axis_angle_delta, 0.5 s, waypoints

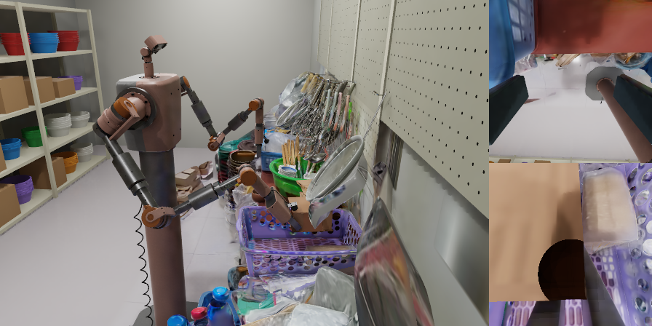R 647 -366 141, 65 7 -75, 11 -99 0, 2. L 457 416 162, 1 3 -100, 1 -100 -3, 78. Camera 573 -1559 819, -10 93 -34, 99 10 0

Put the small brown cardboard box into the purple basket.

right position: -0.2 0.0 -9.0; rotation: -0.45 0.83 -0.33 1.1; gripper: 0.0
left position: -0.1 -0.2 -0.1; rotation: -0.74 0.47 -0.49 0.1
